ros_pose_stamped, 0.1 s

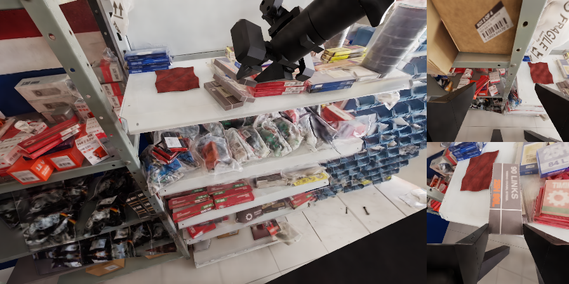R 367 -82 70, 54 40 -74, 18 -91 -37, 44. L 348 309 292, 77 -1 -63, 0 -100 1, 86. Camera 46 79 232, 68 -17 -71, -25 -97 0
right_pose: {position: {x: 0.3675, y: -0.0820, z: 0.0705}, orientation: {x: -0.933, y: -0.029, z: -0.293, w: 0.207}}
right_gripper: {position: 0.0438}
left_pose: {position: {x: 0.3480, y: 0.3086, z: 0.2922}, orientation: {x: 0.904, y: 0.004, z: 0.427, w: 0.005}}
left_gripper: {position: 0.0860}

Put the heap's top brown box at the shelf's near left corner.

right_pose: {position: {x: 0.3691, y: -0.0744, z: 0.0705}, orientation: {x: -0.933, y: -0.034, z: -0.296, w: 0.203}}
right_gripper: {position: 0.0000}
left_pose: {position: {x: 0.3479, y: 0.3086, z: 0.2921}, orientation: {x: 0.904, y: 0.004, z: 0.428, w: 0.004}}
